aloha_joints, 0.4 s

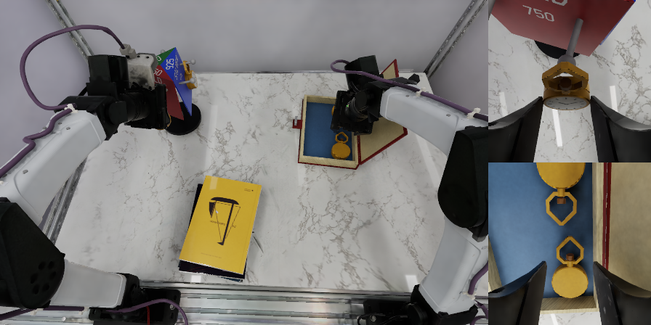R joints 13 119 90 -34 12 21, 467 -211 62, 49 -9 -87, -17 -98 0, 51. L joints -1 90 70 -25 4 5, 420 292 167, 70 -8 -71, -11 -99 0, 52. Camera -3 24 704, 48 7 -87, 5 -100 -5
[-0.020, 1.572, 1.228, -0.440, 0.063, 0.079, 0.59, 0.232, 2.073, 1.575, -0.590, 0.211, 0.366, 0.58]

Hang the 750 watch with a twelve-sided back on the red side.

[-0.023, 1.594, 1.225, -0.363, 0.067, 0.085, 0.44, 0.232, 2.073, 1.575, -0.590, 0.211, 0.366, 0.57]
